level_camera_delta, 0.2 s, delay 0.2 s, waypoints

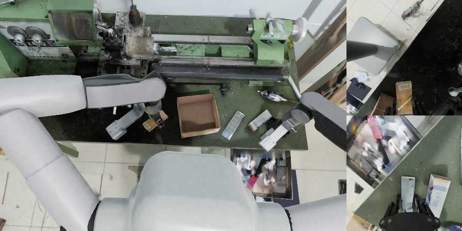R 409 957 247, 0 100 0, -65 0 76, 34. L -66 836 257, 0 100 0, -62 0 79, 37. Camera 971, 0 95 31, 100 0 0

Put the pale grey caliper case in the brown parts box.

R500494502500502500477 L500500500500500500488
